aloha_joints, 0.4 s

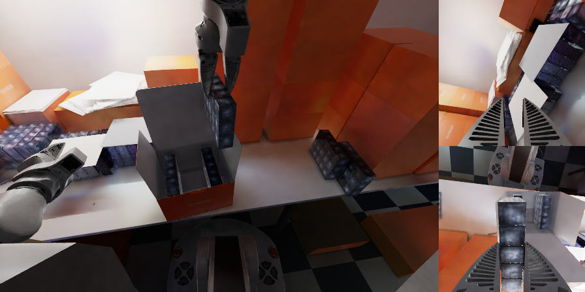R joints 72 -12 -127 -87 21 47 58, 330 29 453, 21 6 -98, -27 96 0, 48. L joints 133 40 -29 -154 16 54 4, 270 503 284, 85 41 -34, -14 -44 -88, 36. Base. Head 0 44. Camera -116 25 682, 71 0 -70, 0 -100 -1
[2.329, 0.705, -0.502, -2.681, 0.279, 0.935, 0.070, 0.30, 1.265, -0.216, -2.222, -1.518, 0.360, 0.827, 1.008, 0.40, 0.000, 0.000, 0.000, 0.000, 0.773]

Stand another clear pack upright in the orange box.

[2.329, 0.705, -0.502, -2.681, 0.279, 0.935, 0.070, 0.30, 1.248, -0.080, -2.173, -1.442, 0.450, 0.765, 1.050, 0.31, 0.000, 0.000, 0.000, 0.000, 0.772]
